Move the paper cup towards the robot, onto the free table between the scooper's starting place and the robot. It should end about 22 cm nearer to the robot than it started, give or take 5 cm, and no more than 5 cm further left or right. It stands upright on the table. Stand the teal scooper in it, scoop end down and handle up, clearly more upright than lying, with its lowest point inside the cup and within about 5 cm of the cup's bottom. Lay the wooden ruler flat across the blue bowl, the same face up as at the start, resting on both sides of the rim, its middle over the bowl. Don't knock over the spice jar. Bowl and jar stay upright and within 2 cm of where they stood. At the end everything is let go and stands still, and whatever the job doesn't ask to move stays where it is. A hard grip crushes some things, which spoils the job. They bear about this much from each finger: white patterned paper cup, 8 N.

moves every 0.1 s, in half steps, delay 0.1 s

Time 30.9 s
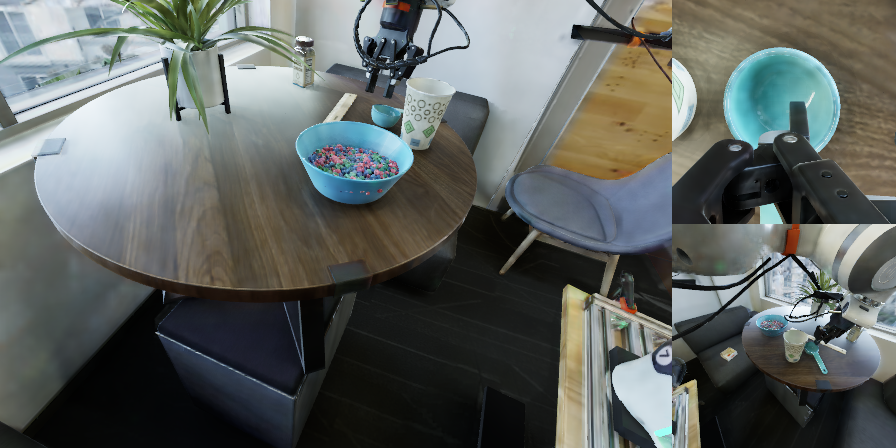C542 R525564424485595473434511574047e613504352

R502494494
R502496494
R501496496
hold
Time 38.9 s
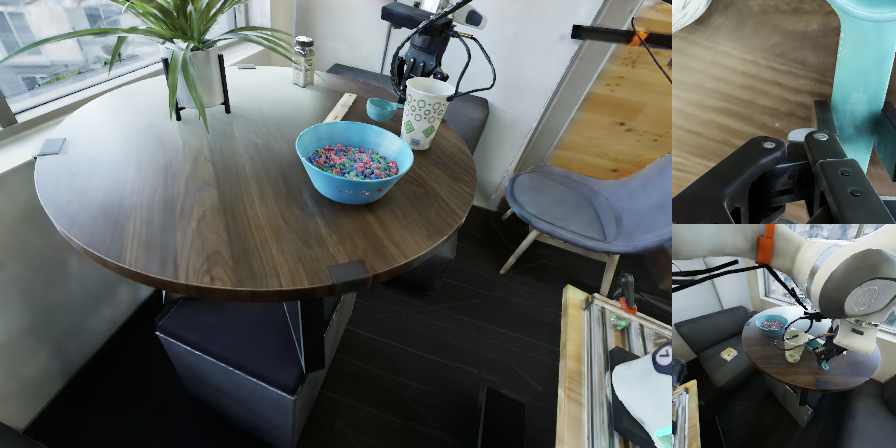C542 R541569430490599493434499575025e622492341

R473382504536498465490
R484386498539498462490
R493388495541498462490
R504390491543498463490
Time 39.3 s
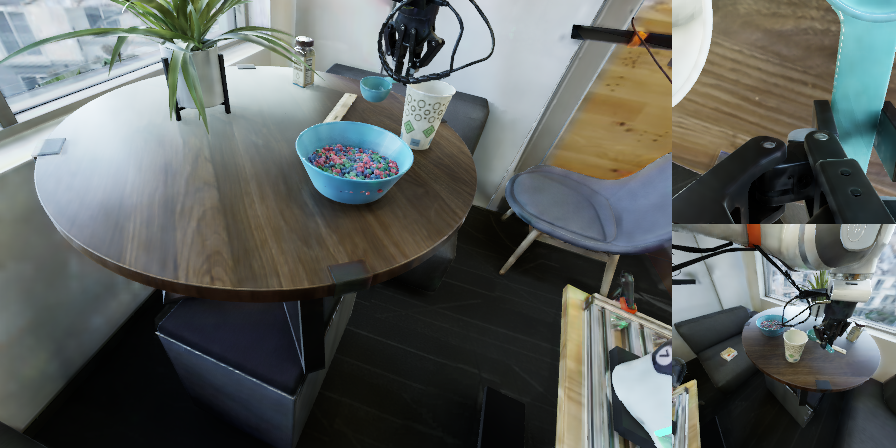C542 R536554428507599511430497571025e618492337

R510388487543498463490
R516386483543500463490
R516384481542500465490
R517384479542498465490
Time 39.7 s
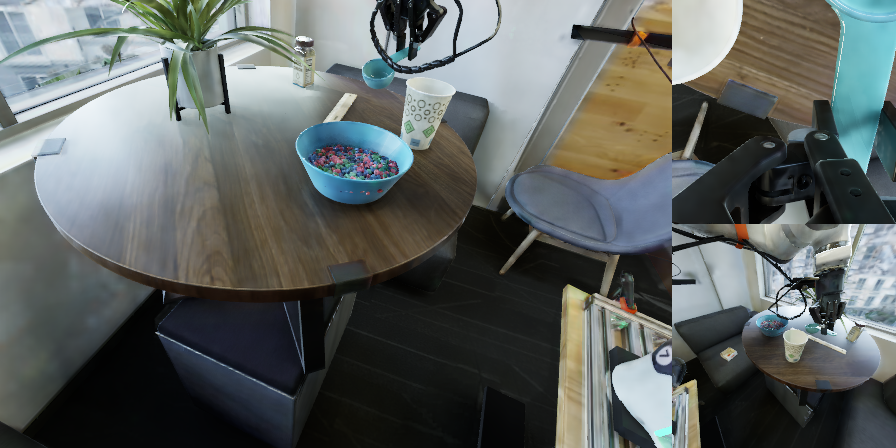C542 R536540425524592531426497568025e614492333

R520386478544498466490
R526398474544498466490
R531410469544498466490
R543426463543498468490
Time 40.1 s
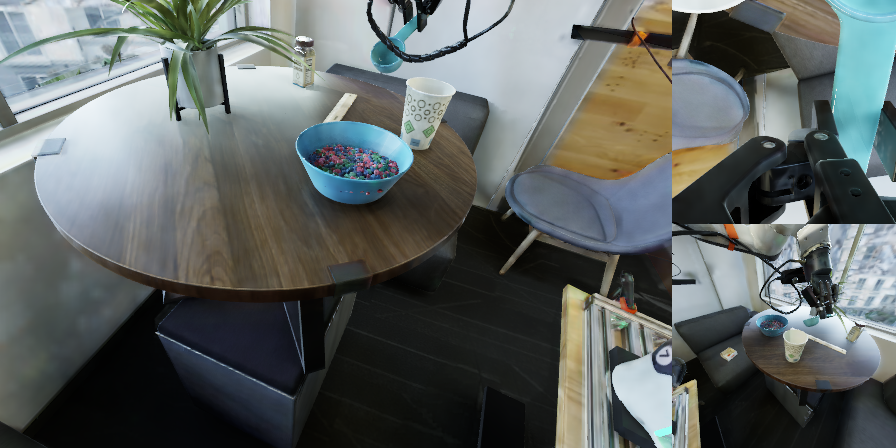C542 R536527420539578549423498564025e612492327

R556440458543496468490
R565454455540496469490
R570462455536494474490
R566468457530494478490
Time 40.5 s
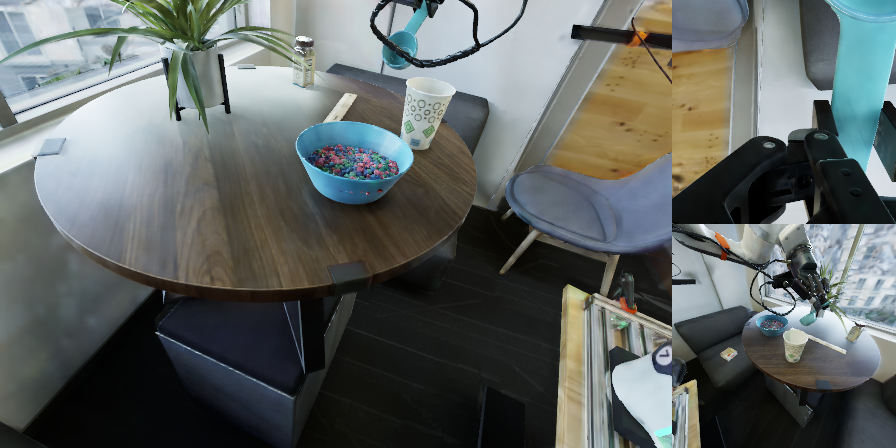C542 R539522415550559563422500562025e612490322

R557472469522496487490
R553472474520496488490
R548472476519496490490
R544470476519496490490
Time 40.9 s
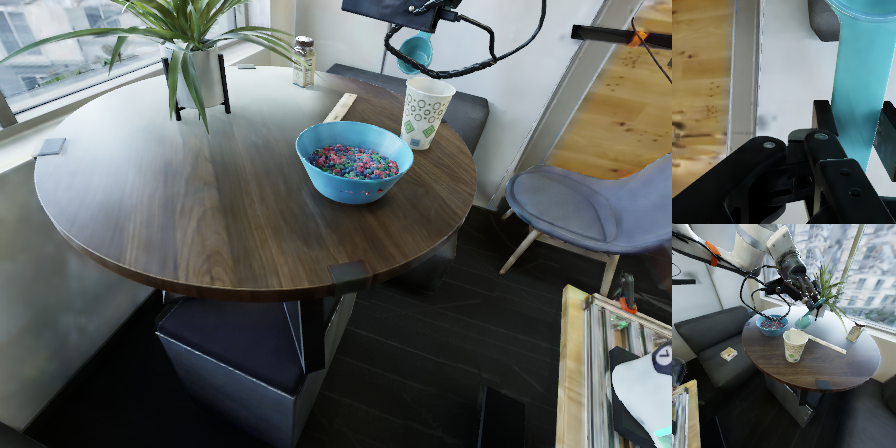C542 R543521412553550568421501561025e616487318

R541472473518496492490
R538472474518494492490
R538470474518494492490
R536470475516494493490
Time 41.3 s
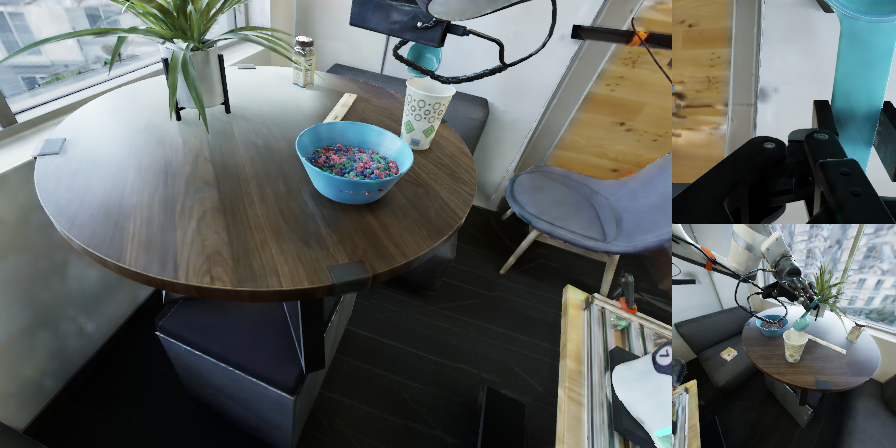C542 R546521410555543572420502560025e618486317

R532472480512496496490
R527474485511496500490
R524474488510496502490
R523474490507496503490
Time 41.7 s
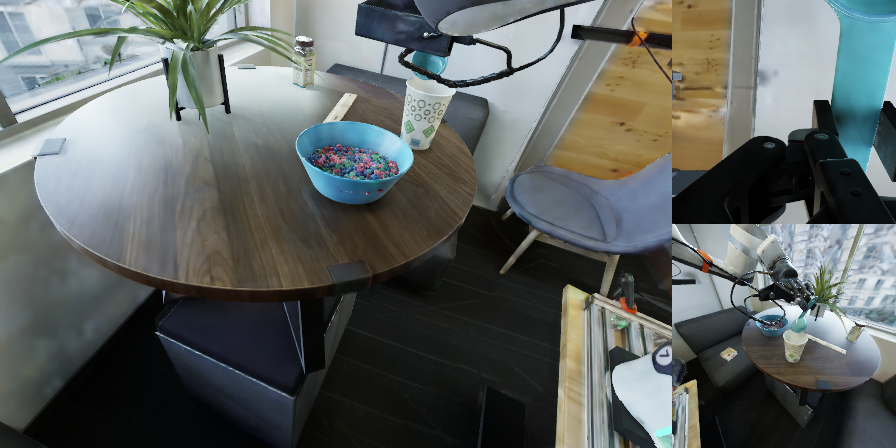C542 R547521408556540573420503560025e620485316

R521472491507496503490
R519476490506498502490
R516484493
R512494498
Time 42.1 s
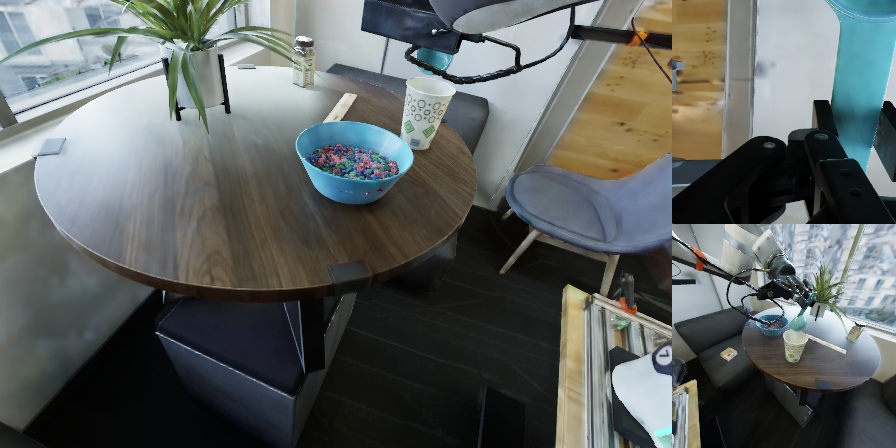C542 R549517407554538575419500559025e622484315

R506500502
R500504504
R496504505
R494502504
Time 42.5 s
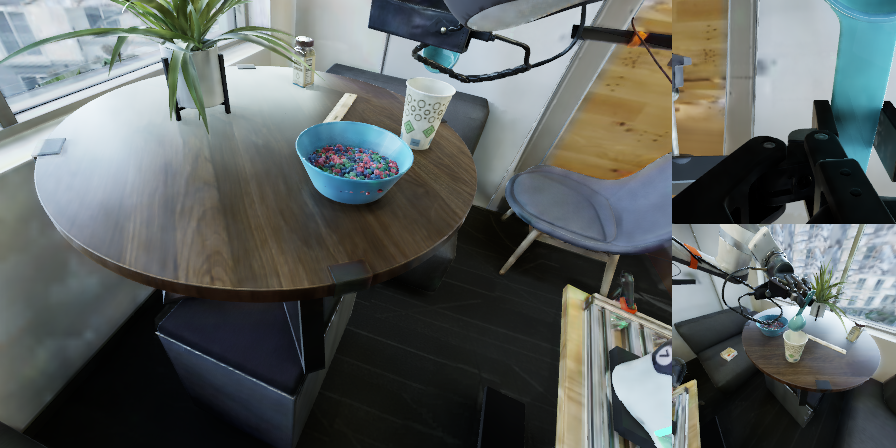C542 R551517407555538575419500559025e624483315

R492502503
R492500503
R492500503
R492500503
R492500503
R492500503
R492500503
R495498502
R497498501
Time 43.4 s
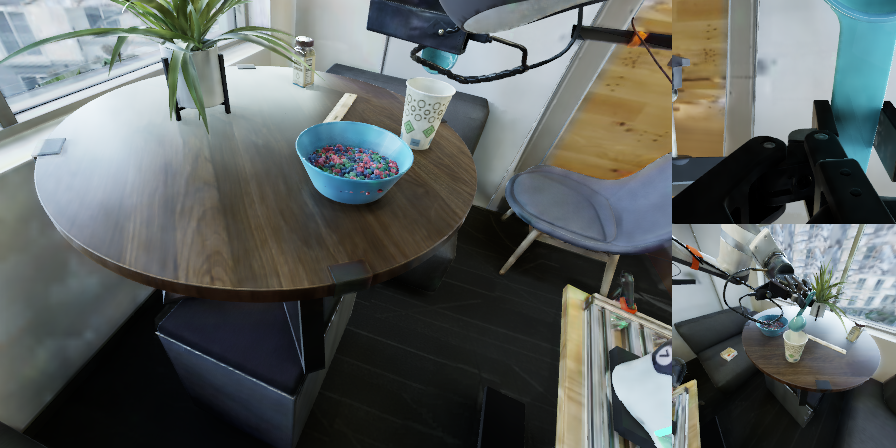C542 R550518407555537575419500559025e624483315

hold
hold
hold
hold
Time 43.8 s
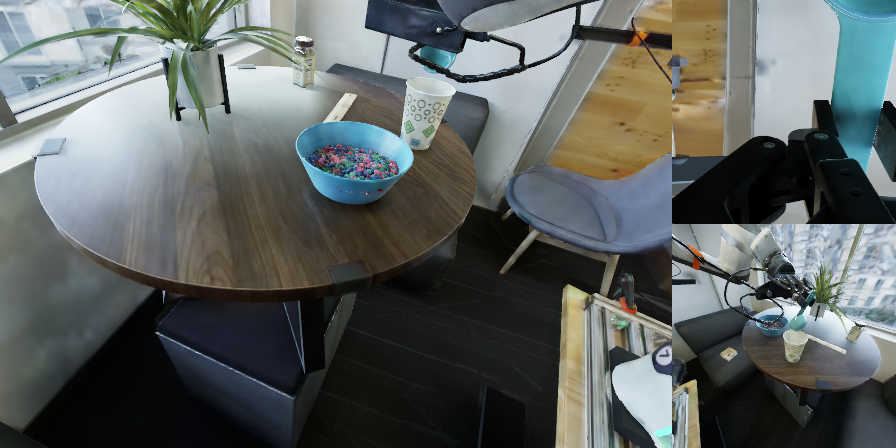C542 R549517407555538575419500559025e623483315

hold
R502532501497500501490
R502562501497500503490
R504562500
R507582498494500504490
R508588497493500506490
R509574495495500507490
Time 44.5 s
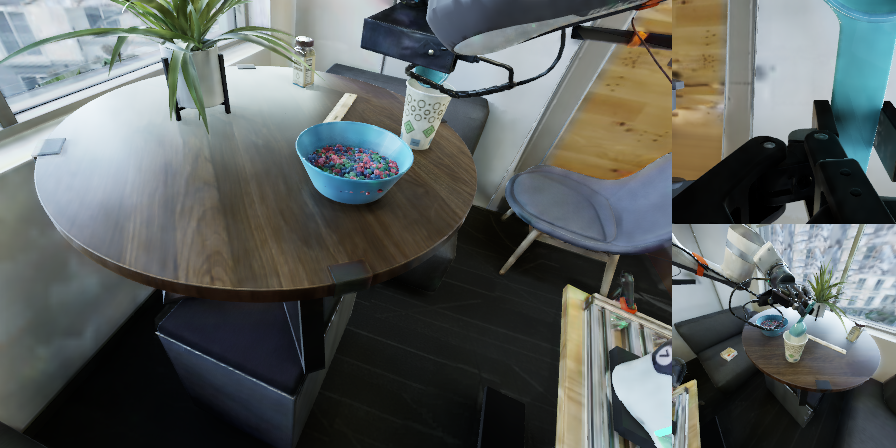C542 R549527408555539574419501559025e622484316

R510572496495500507490
R511568494495500507490
R511564494495500507490
R509558493496500505490
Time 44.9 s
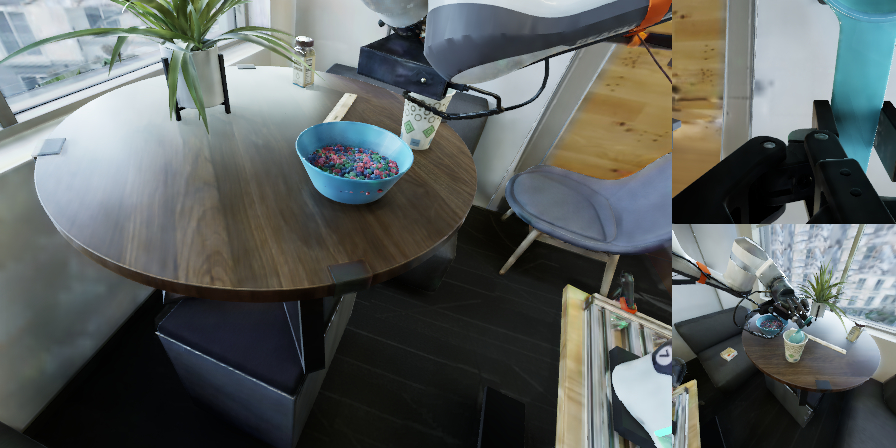C542 R549535408554540574419501559025e621484316

R509552493496500505490
R509546493496500505490
R509538493496502505490
R509534493498502506490
